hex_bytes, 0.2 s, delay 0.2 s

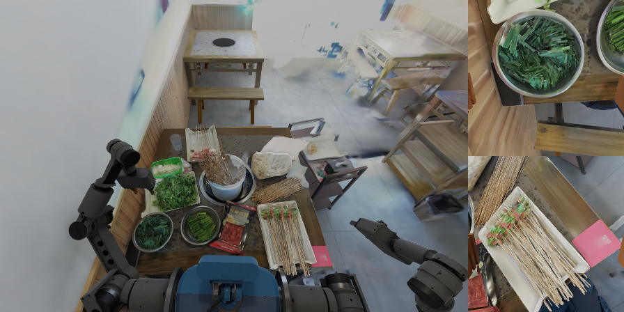R 484 721 251, -1 83 56, 75 38 -54, 68. L -399 786 441, 0 100 -3, 100 0 -5, 68. Camera 1147, 1 77 64, 100 -2 0

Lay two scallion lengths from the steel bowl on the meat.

8058058018008008000008239428E07F983499B001
